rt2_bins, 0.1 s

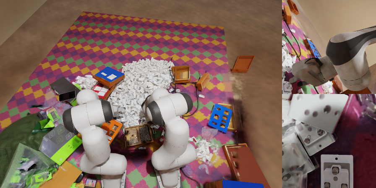R 336 -177 55, 13 11 -98, -72 -67 -17, 42. L 391 85 238, -18 -98 -11, -55 1 83, 73. Camera -188 -7 1265, 56 -4 -82, -9 -100 -1

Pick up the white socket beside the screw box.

0 128 128 126 128 128 128 113 128 128 128 128 128 128 16
